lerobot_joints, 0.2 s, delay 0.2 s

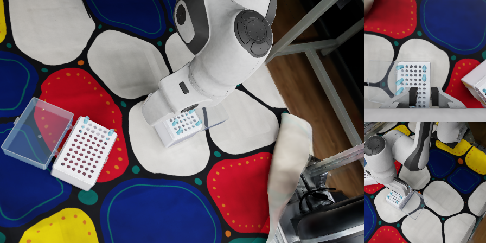R joints 4 22 -2 -132 4 154 37, 522 19 107, -1 1 -100, 12 -99 -1, 21. Camera 731 -380 761, -23 50 -83, 39 83 40
{"j1.pos": 4.4, "j2.pos": 22.4, "j3.pos": -2.0, "j4.pos": -132.0, "j5.pos": 3.7, "j6.pos": 153.5, "j7.pos": 37.0, "grip.pos": 27}

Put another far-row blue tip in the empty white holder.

{"j1.pos": 4.9, "j2.pos": 24.9, "j3.pos": -2.2, "j4.pos": -129.9, "j5.pos": 1.5, "j6.pos": 154.4, "j7.pos": 39.9, "grip.pos": 27}
